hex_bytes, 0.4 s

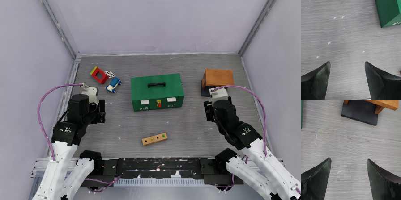R 285 759 386, 7 50 86, 96 -26 8, 59. L -259 744 366, 6 65 76, 100 1 -9, 56. Camera 955, -2 87 50, 100 2 0

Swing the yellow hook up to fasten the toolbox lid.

85889E73F8B870FA0F4FF8008008008008008005A4
